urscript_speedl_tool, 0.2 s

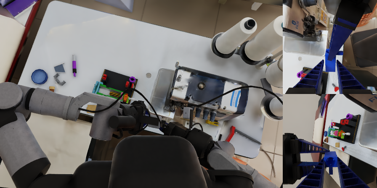R 44 958 75, -78 35 52, 44 89 6, 29. L 22 955 78, 49 87 4, -17 15 -97, 32. Camera 1159, 0 98 18, 100 0 0

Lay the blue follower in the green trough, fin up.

speedl(in_tool([-0.001, 0.001, 0.001, 0.00, 0.00, 0.00]), a=5) # right
rq_move(255) # right
speedl(in_tool([0.002, 0.003, -0.053, 0.00, 0.00, 0.00]), a=5) # left
rq_move(175) # left
